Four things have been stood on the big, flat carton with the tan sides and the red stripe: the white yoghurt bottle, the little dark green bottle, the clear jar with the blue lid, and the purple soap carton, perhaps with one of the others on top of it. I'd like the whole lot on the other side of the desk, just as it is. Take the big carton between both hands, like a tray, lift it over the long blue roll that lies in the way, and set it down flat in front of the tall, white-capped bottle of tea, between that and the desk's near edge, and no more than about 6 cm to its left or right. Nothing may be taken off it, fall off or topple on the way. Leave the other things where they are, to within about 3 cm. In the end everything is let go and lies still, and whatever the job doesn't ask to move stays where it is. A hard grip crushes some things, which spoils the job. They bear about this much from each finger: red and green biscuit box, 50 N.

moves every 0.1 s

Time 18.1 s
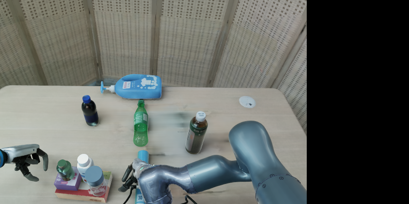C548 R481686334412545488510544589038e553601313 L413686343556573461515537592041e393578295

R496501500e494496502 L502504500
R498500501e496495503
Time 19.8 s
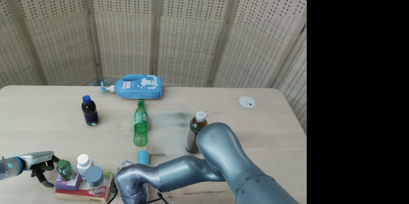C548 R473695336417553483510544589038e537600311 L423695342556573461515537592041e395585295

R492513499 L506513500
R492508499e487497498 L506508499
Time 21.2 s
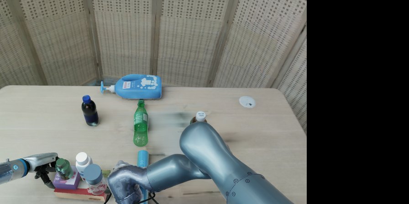C548 R469696337417553484510543590038e531597311 L426696341556574462513537592041e394586295

R485494495500498504500 L520494501501502495500
R485494495499498504500 L520494501501502495500
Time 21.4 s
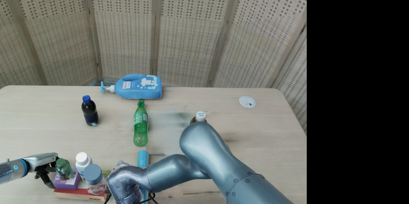C548 R469696337417553484510543590038e530597311 L426696341556574462513537592041e394586295

R485494495499498504500 L520494501501502495500
R484495495499498504500 L520494501501501495500
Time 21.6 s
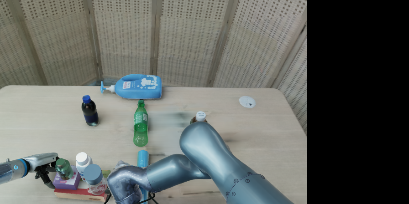C548 R469696337417553484510543590038e530597311 L426696341556574462513537592041e394586295

R484495495500498505500 L519494501501501495500
R484494495500498505500 L519494501500501494500
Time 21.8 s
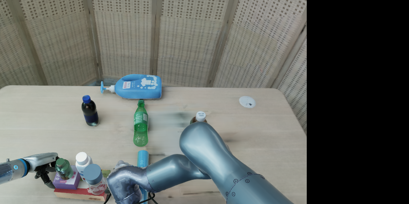C548 R469696337416553484510543590038e530597311 L426696342556574462513537592041e394586295

R485495495499497504500e496496501 L520494501500502494500
R485495495499497504500e496495501 L520494501501503495500
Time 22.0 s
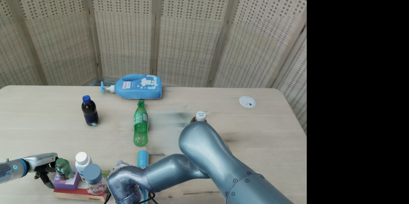C548 R469696337416552484510543590038e530596311 L425696341557573462513538592041e394586295

R487494495499497504500 L521493502502502495500
R488493495499497504500 L520491501502502495500
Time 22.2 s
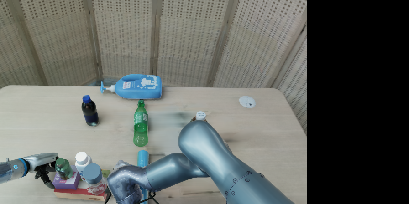C548 R469695337416552483509543590038e530595311 L426696341556573462513537592041e394585295

R490486495499497504500 L522484501501502495500
R491480495499497504500 L523478501501502495500
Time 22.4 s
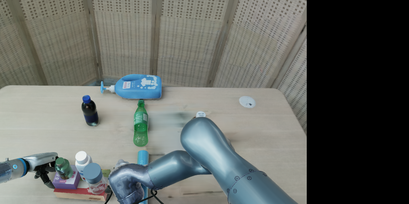C548 R470693337417552482508543590038e531594313 L426694341556573462514538592041e394583295

R498472497500497503500 L529471503501501495500
R503468497500498504500e515475512 L534467503501501496500
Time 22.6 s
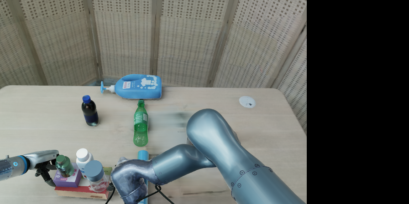C548 R472688337417552482508543590038e534590315 L429690341556573462514538592041e393579294

R511471498500498504500 L541469501501500496500
R517476498499496503500 L546473499500499496500
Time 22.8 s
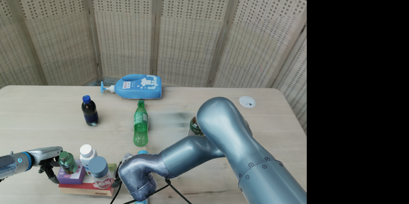C548 R477684337417552482508543590038e538585317 L434685341555574462513537592041e392575294

R508485497499496503500 L537482499499499495500
R510490498500496504500 L539488499499499495500
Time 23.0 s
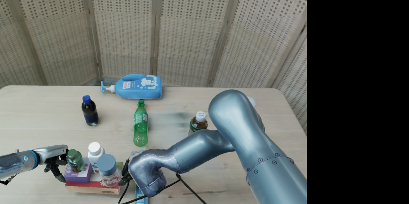C548 R482682337417552481507544590038e543582318 L438683341557573462512538592041e393574295

R516492496500496504500 L544493497
R515494497500497503500 L544492497499500496500
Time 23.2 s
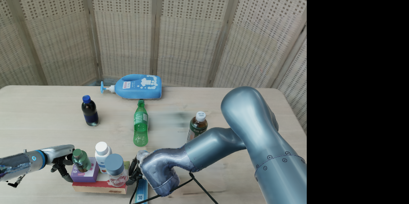C548 R488681338417553481506543590038e549581319 L445682341557573463511538592041e396573299

R514495497499496504500 L543494496499501497500
R518495497499495504500 L547496495
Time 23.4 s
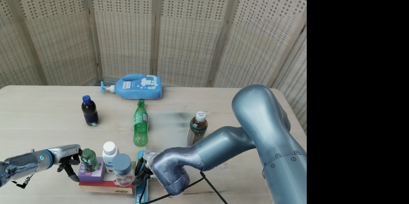C548 R494681338417552479505544590038e554580319 L450682341557573463510538592041e400572303

R516495497500496504500 L545496495500501497500
R515496496500496504500 L544497494500501497500
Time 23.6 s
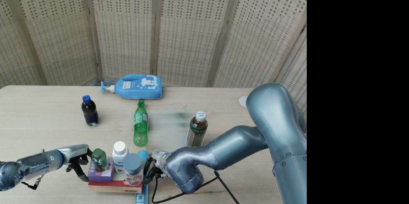C548 R499681338418553479505544590038e559579319 L455682341558573464510538592041e403573306

R518495496499495504500 L547497494499501497500
R515496496499496503500 L544496494499501497500
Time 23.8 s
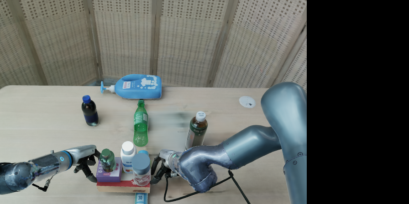C548 R505681339418552478504544590038e565578318 L461682341558573464509538592041e408573309

R514496496499496504500 L544495495500501497500
R517496495499495504500 L547496494500501497500
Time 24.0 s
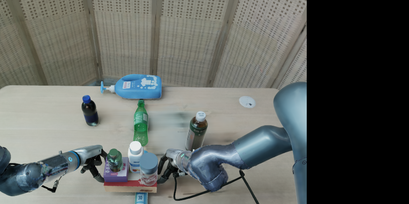C548 R510681339418552477503544590038e570577317 L467682341559573465507538592041e412574312

R515496495499495503500 L545495494500502497500
R515496494499496504500 L545495495500502497500
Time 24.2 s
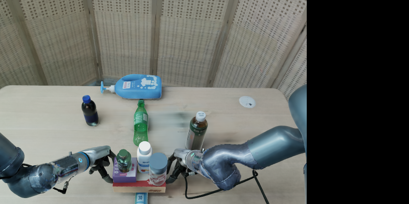C548 R518681339418552476501544590038e576575314 L475682340559573466506538592041e419575315

R518496495499496504500 L548495496500502497500
R515497494499496503500 L545494496501502496500
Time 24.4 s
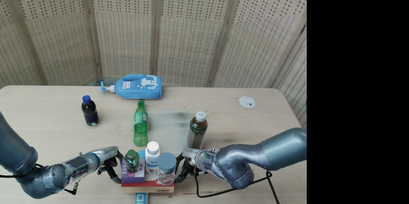C548 R525682339418552475501544590038e582574312 L481682340559573466506538592041e425576317

R514496495499495503500 L545494497501501497500
R517496495499495504500 L548494497500501497500
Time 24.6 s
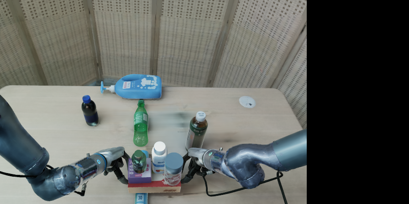C548 R529681339419552474500544590038e585573310 L485682340559573467505538592041e428577318

R515497495499496504500 L546493498501502496500
R514498494498496504500 L545493498501502496500
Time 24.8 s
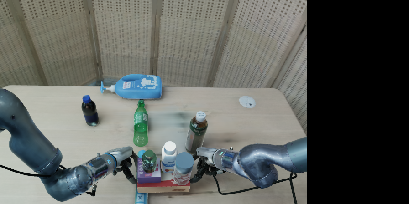C548 R537681340419552473499544590038e590571306 L493682340560573467504538592041e436578319

R516497495498495504500 L548493498501501497500
R513497496498496504500 L545492498501501497500
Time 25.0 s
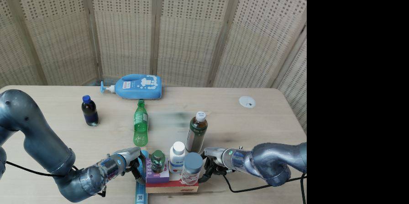C548 R544682340419552472498545589038e594570302 L500682340560573468503538592041e441579319

R512497496499496504500 L545493498501501497500
R514496496499496504500 L547494498501501497500
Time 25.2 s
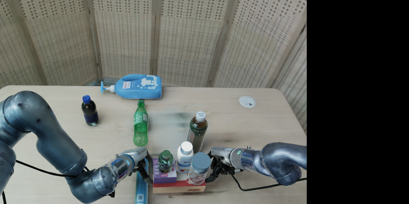C548 R550682341419552471497545589038e597570299 L506682340560573468502538592041e447580319

R511496496499496504500 L544493498501501496500
R510499496498496505500 L544495498501501496500
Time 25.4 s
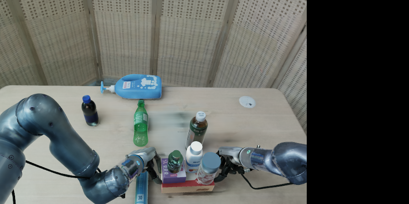C548 R556682341420552471496545589038e600570296 L512682340561573469502538593041e452581318

R513501496498496505500 L547497498501500497500
R505500495498497505500 L539496497501501496500
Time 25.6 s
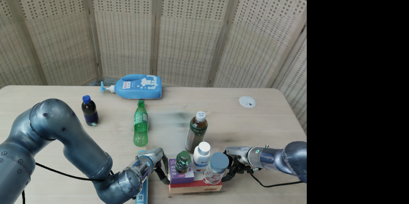C548 R561683342420552470495545589038e602571293 L517683340561573470500538593041e457582317

R500504495498497505500 L535500497500501496500
R501508497499497506500 L535506498
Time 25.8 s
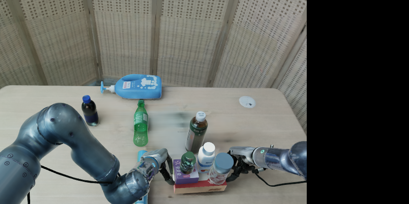C548 R566684342420552469495545589038e604573290 L522685340561573471500537593041e461585316

R499514495499497505500 L535510497500501497500
R492516494498497505500 L527513497500501497500
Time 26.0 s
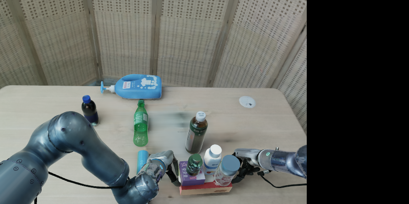C548 R570688342421552469494544589038e605577288 L526688340562573471499537593041e464588314

R483509495498497506500 L519507497500502497500
R480508495498498506500 L515505497500502497500
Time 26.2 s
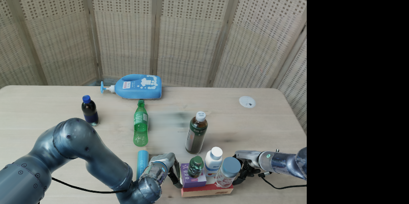C548 R571690342421552469494545589038e605580287 L528690340562573471499538593041e465591313

R478509495499498506500 L513506498501502497500
R477508494498498506500 L513506497500503498500
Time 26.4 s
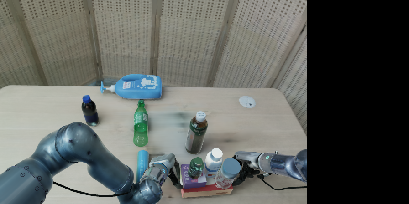C548 R572692342421552469494544589038e605582287 L528693340562573471499537593041e466592312

R477506494498498506500 L512504497500503498500
R476505495498498506500 L511503497500502497500
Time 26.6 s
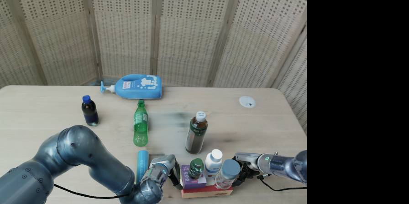C548 R572694342421552469494544589038e605584287 L528694340562573471499537593041e466594311

R475505494498498506500 L511503496500502497500
R476501495498498506500 L511500497500502497500
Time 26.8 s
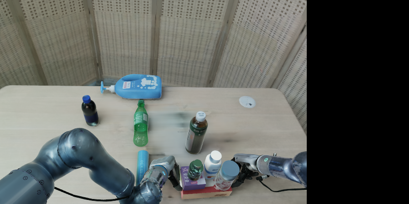C548 R572695342421552469494545589038e605585287 L528696340562573471499537593041e466595311

R476501495499498506500 L511500498500503497500
R476502495499498506500 L511501498500503497500e507500497
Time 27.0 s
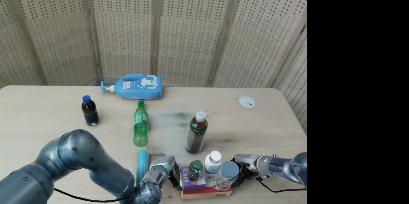C548 R572696342421552469494544589038e605586286 L528696340562573471499538593041e467595310

R475502495498498506500 L511500497500502498500e508498497
R476501495498497506500 L511498496
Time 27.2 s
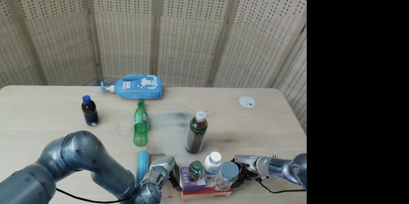C548 R572697342421553469495544590038e605587286 L528697340562573471499537593041e468595310

R476500495498497506500 L510499496500502498500
R475499494498498506500 L510498496500502498500
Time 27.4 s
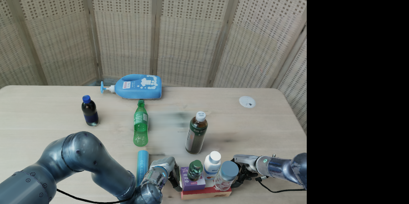C548 R572697342421552469494544589038e604587286 L528697340562573472499537593041e468596310

R475499494498498506500 L510498496499503498500
R475499494498498506500 L510497496499503498500
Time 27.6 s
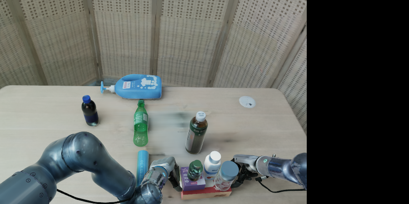C548 R572697343421552469494544589038e604587286 L528697340562573471499537593040e468596310

R475499494498498506500 L510497495499502497500
R475499494498498506500 L510497495499502497500
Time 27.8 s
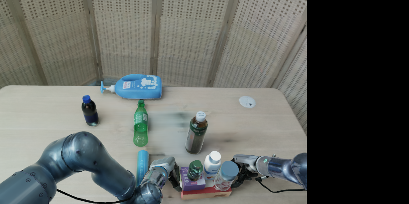C548 R572697343421552469494544589038e604587286 L528697340562573471499537593040e468596310

R475499494498498506500 L510497496500502498500
R476499494498498506500 L510497496500503498500
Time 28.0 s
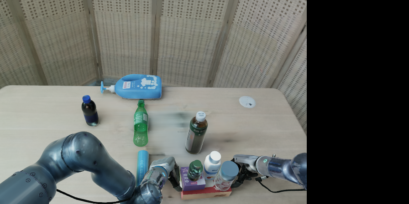C548 R572697343421552469494544589038e604587286 L528697340562573472499537593040e468596310

R476499494498498506500 L510497495499503498500
R481500495499498505500 L508498496499502498500
R486500496499499503500 L505499497500501499500
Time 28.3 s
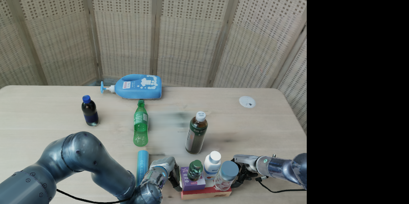C548 R572697343421552469494544589038e604588286 L528698340562573471499537593040e468596310

R492500498500499502500 L502500498
R498501499500499500500 L499500499500500500500
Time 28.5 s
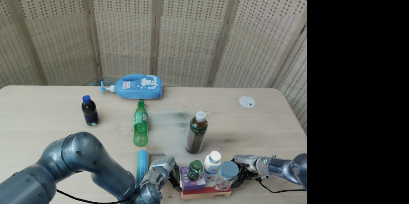C548 R572697343421552469494544590038e604588286 L528698340562573472499537593040e468596310

R502500499 L496499500
R506499500500500500500 L493498500
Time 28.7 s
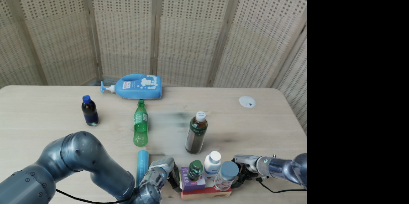C548 R572697342421552469494544589038e605588286 L527698340562573471499538593040e467595310

R507491500 L492490502
R509484501 L491483503
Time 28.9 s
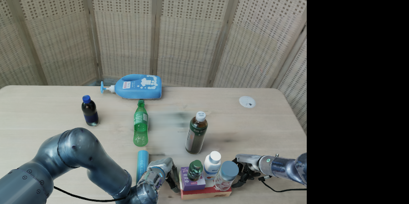C548 R574696342421552469494544589038e605587285 L526697339562573470499538592040e466594311

R510474501501500500540 L489473504501499500540
R510469500500500500540 L488466504501499500540
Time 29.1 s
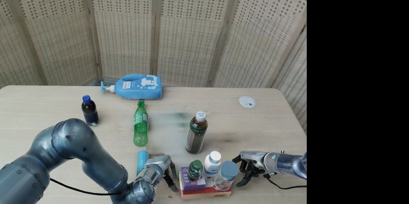C548 R576690343421553469494544590060e607581285 L523691339562573471499538592062e464589314

R513463500500500500540 L486459504501499500540
R515459500500500500527 L485456504501500500526
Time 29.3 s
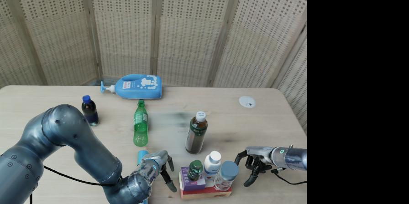C548 R579682343421553469494544590084e608574284 L520683339562573471499538592087e461582316

R514461501500500500516 L484458504501500500515
R514465501500500500506 L485462504501500500505
